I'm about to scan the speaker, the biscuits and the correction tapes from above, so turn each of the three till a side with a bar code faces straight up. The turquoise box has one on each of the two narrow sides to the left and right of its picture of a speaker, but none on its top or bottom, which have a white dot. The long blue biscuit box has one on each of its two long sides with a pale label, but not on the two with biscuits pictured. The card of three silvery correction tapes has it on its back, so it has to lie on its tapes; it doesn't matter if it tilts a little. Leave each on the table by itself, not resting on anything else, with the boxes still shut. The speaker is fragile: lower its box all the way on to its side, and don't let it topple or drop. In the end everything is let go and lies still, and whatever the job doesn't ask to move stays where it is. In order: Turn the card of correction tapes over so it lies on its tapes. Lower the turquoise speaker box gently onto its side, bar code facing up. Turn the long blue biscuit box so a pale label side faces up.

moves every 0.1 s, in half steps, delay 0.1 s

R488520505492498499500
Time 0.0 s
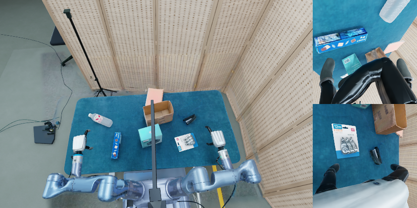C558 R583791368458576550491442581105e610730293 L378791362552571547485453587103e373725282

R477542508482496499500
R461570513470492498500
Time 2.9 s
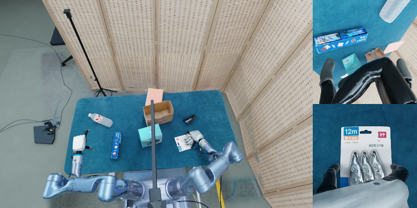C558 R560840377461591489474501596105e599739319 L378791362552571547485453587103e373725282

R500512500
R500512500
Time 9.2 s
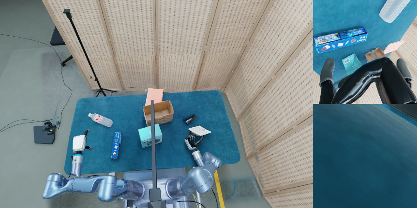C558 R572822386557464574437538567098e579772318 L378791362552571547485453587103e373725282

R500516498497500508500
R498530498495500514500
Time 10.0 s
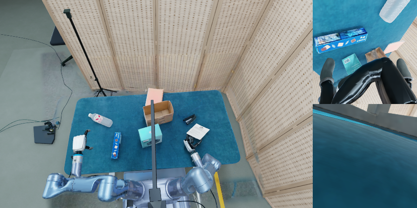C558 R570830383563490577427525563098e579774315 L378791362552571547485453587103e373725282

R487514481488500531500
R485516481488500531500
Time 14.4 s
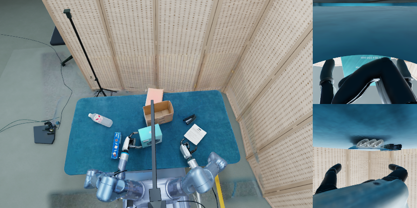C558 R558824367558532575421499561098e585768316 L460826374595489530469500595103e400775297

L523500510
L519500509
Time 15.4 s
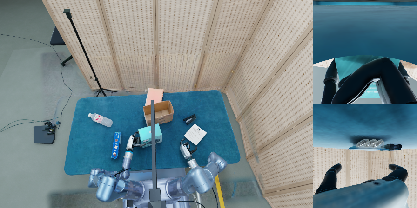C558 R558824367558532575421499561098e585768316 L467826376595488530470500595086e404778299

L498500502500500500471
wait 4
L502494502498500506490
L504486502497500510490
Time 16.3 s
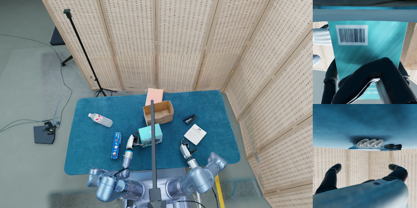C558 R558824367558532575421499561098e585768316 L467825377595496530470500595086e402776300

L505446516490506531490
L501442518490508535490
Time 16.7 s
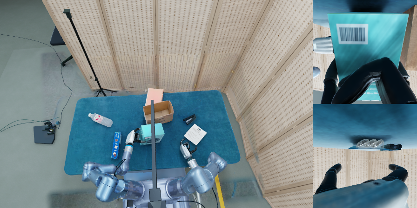C558 R558824367558532575421499561098e585768316 L467816379594523524475500597086e396766307

L491450519493516538490
L491454517493516538490
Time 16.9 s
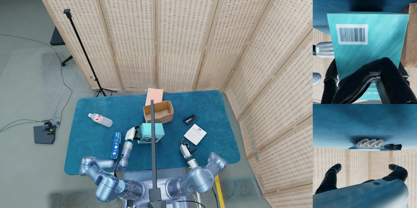C558 R558824367558532575421499561098e585768316 L466812381591538518480500598086e394758313

L491462513495516538490
L491464511497518538490
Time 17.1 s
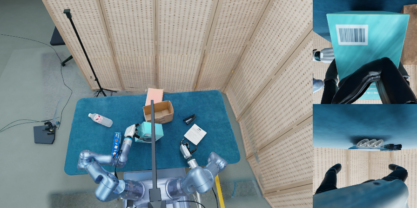C558 R558824367558532575421499561098e585768316 L465809382585551512486501599086e393750319

L491470507497520540490
L494474506499520540490
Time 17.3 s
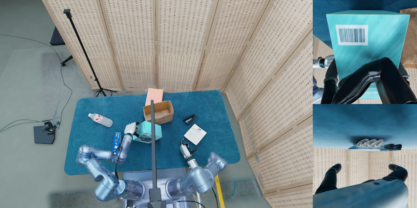C558 R558824367558532575421499561098e585768316 L463806383577563505493501600086e394741324

L500480500501518538490
L502486494503518540490
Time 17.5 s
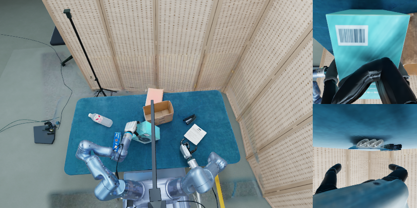C558 R558824367558532575421499561098e585768316 L462804384567574500499501600086e397734328

L505492490503516542490
L509492489503516542490
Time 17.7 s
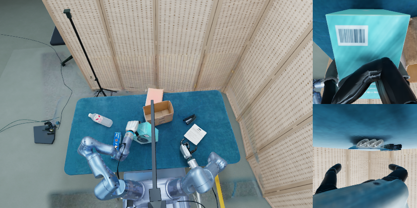C558 R558824367558532575421499561098e585768316 L462803383555584497505501600086e401730331

L517492487505514540490
L523496484507512543490
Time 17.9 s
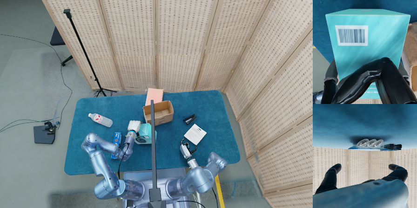C558 R558824367558532575421499561098e585768316 L463803382541591495510501599086e408727335

L533496484507508543490
L541496489507506543490
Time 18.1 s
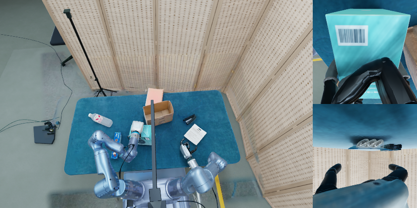C558 R558824367558532575421499561099e585768316 L465803380526596495514501599086e417727339

L528510494506504524490
L514528497504502506490
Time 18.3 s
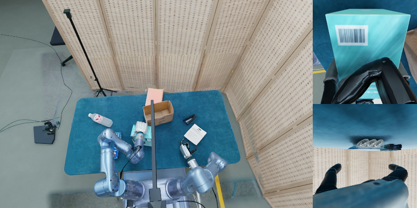C558 R558824367558532575421499561099e585768316 L469803379514599497516501599086e427729342

L496528502
L498514504
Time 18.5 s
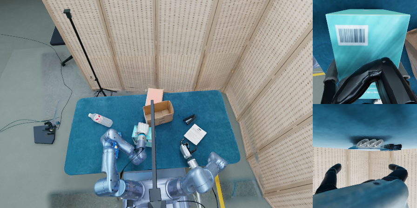C558 R558824367558532575421499561099e585768316 L469806379512599497516501599086e430731342

L502502504
hold
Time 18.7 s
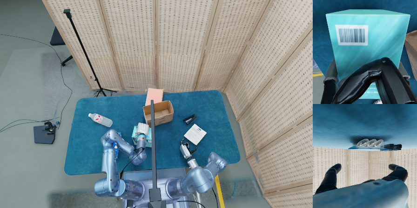C558 R558824367558532575421499561099e585768316 L469808379512599497516501599086e430732342

hold
hold
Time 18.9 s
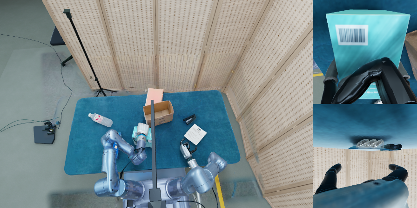C558 R558824367558532575421499561099e585768316 L469808379512599497516501599086e430732342

L500500502
L500502500
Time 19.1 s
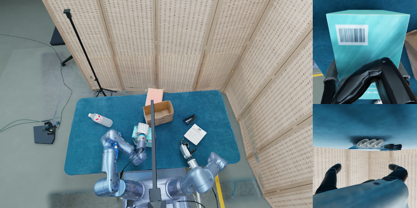C558 R558824367558532575421499561099e585768316 L469808379512599497516501599086e430732342

L500504500
L500504500
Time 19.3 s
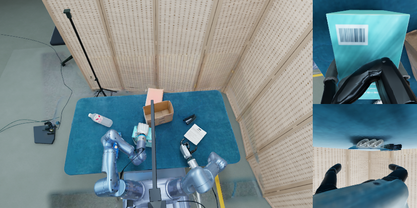C558 R558824367558532575421499561099e585768316 L469808379512599498516501599086e430733342

L500504502
L500504500
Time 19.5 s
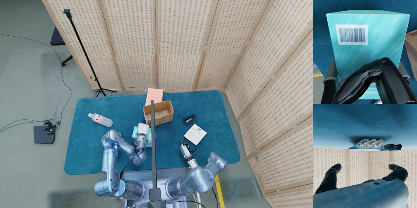C558 R558824367558532575421499561099e585768316 L469808379512599498516500599086e431733342

L498506500
L498506498
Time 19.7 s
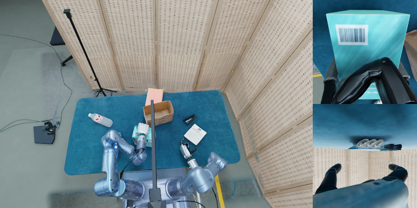C558 R558824367558532575421499561099e585768316 L470808379512599498516500599086e431733342

L500500500
L500500500
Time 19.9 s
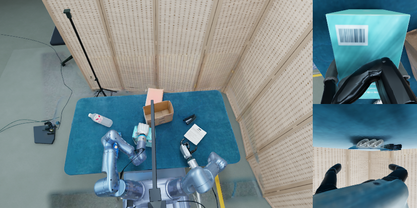C558 R558824367558532575421499561099e585768316 L470809379512599498517500599086e431733342

hold
hold
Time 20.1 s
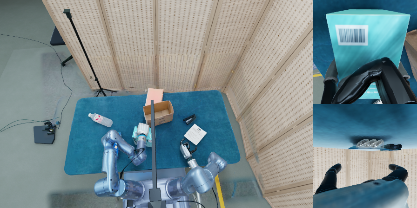C558 R558824367558532575421499561099e585768316 L470808379512599498516500599086e431733342

L500504500
L500508500
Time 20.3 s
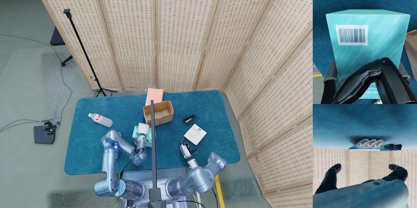C558 R558824367558532575421499561099e585768316 L470809379512599498516500599086e431733342

L500506498
L498504498
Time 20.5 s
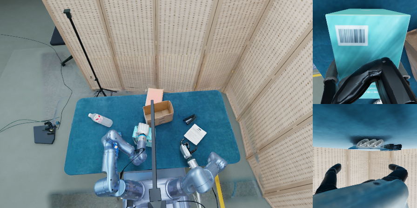C558 R558824367558532575421499561099e585768316 L470809379512599498516500599086e431733342

L496504498
L496504498
L496504498
L496504498
L496504498
L496504498
L498504498500500500522
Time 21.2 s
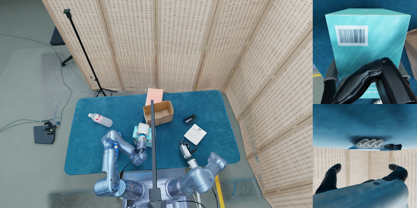C558 R558824367558532575421499561099e585768316 L470809379512599498516500599086e431734342

L498504498500500500522
L496504498500500500517
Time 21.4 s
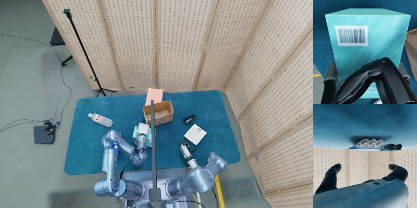C558 R558824367558532575421499561099e585768316 L470809380512599499516499599091e431734342

L498504496498500500505
L500504496
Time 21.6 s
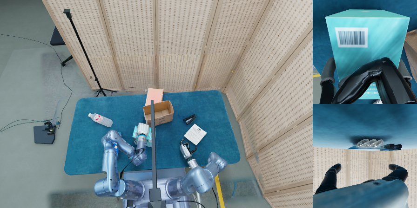C558 R558824367558532575421499561099e585768316 L470809380512599499516499599098e431734342

L502502498
hold
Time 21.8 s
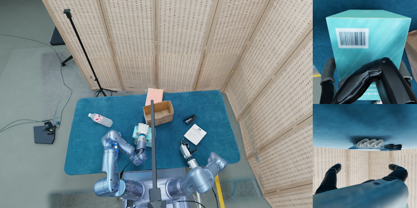C558 R558824367558532575421499561099e585768316 L470809379512599498516500599098e431734342

hold
L500496500
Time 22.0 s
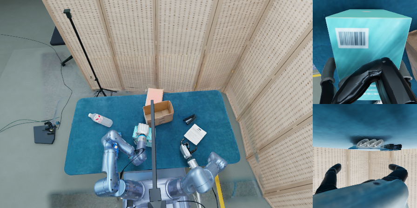C558 R558824367558532575421499561099e585768316 L470809379512599498516500599098e431734342

L500490500
L500484500
L500472502
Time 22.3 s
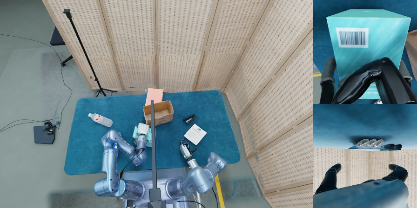C558 R558824367558532575421499561099e585768316 L470808379512599498516500599098e430733342

L500464502
L502452502
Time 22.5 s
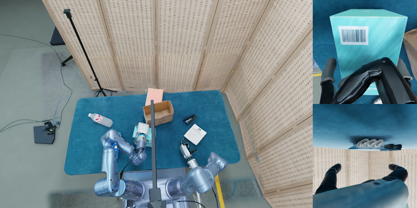C558 R558824367558532575421499561099e585768316 L470806379512599498516500599099e430731342

L500446500
L500440502
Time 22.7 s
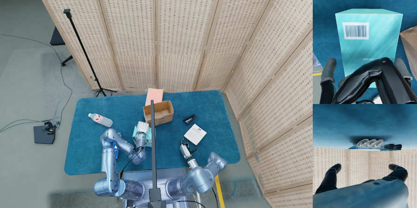C558 R558824367558532575421499561099e585768316 L470801379512599498516500599099e429727342

L500440502
L502464502
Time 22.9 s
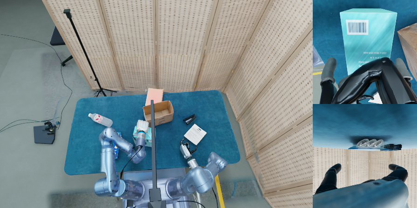C558 R558824367558532575421499561099e585768316 L470795379512599498516500599099e428723342

L500488502
L498500498
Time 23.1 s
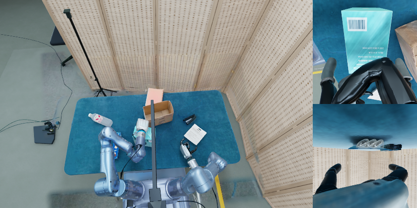C558 R558824367558532575421499561099e585768316 L470792379512599498516500599099e428721342

hold
hold
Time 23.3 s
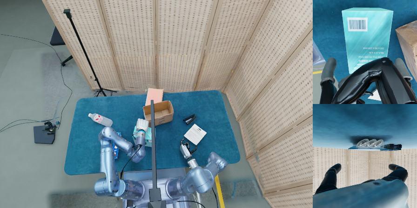C558 R558824367558532575421499561099e585768316 L470792379512599498516500599099e428721342

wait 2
L478494523502510504496
L457490543505520508500
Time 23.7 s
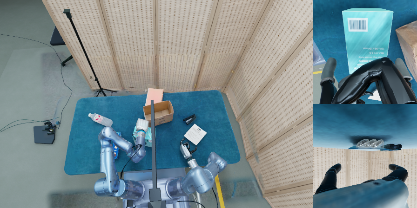C558 R558824367558532575421499561099e585768316 L469792380512599498518500598099e426720341

L412496554509534513500
L386504550509546517500
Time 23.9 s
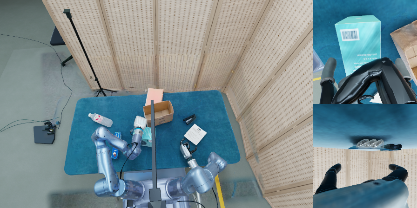C558 R558824367558532575421499561099e585768316 L464790385509600500527498596099e417716338

L362522522510550523494
L364536497510554523494
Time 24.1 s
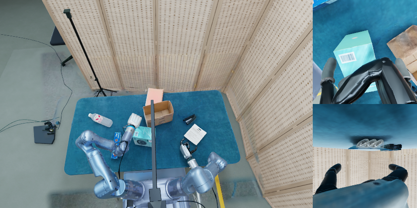C558 R558824367558532575421499561099e585768316 L452791390503600503542496591097e402712329

L368556463508556523495
L379554455510552523500
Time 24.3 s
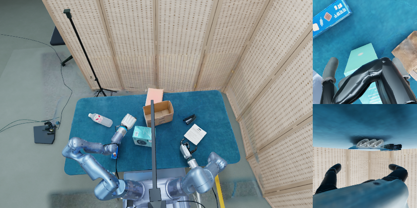C558 R558824367558532575421499561099e585768316 L442793390500600507555495583092e391711319

L395558449506544524500e435526403
L386572436508548529500e453524423
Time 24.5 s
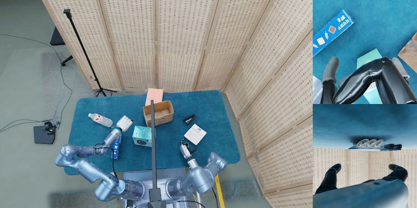C558 R558824367558532575421499561099e585768316 L436795388498599510565493576090e384713311

L408568437504538526500e471518450
L405582421506548526500e480524467
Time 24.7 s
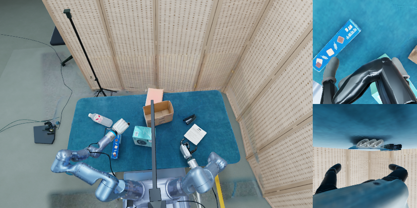C558 R558824367558532575421499561099e585768316 L428799385494599514573495568090e381715306

L416596410508560527500
L433602403510568525500
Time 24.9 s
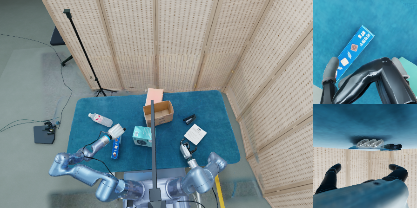C558 R558824367558532575421499561099e585768316 L419807379488598518582499557090e379718304

L472588420509560519500
L501566450507546513500
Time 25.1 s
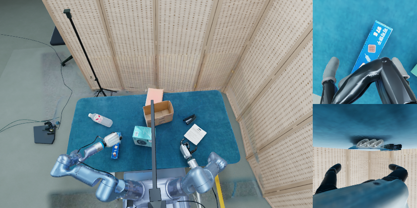C558 R558824367558532575421499561099e585768316 L412816370484596524593506537090e379725304

L516542475505532508500
L515532485504524506500
